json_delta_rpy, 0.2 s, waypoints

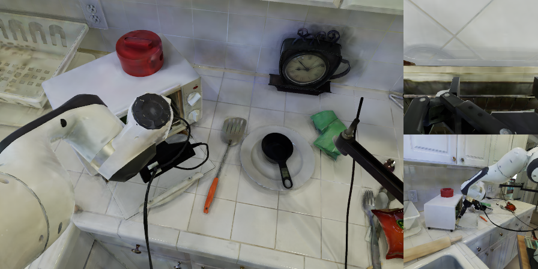R 650 -90 61, 42 10 -90, -24 97 -1, 87. Camera 158 -102 792, 53 -17 -83, -33 -94 -2

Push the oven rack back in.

{"arm": {"position": {"x": 16.7, "y": 1.5, "z": -2.0}, "rotation": {"roll": 0.6, "pitch": -0.2, "yaw": 0.3}, "grip": 1.00}}
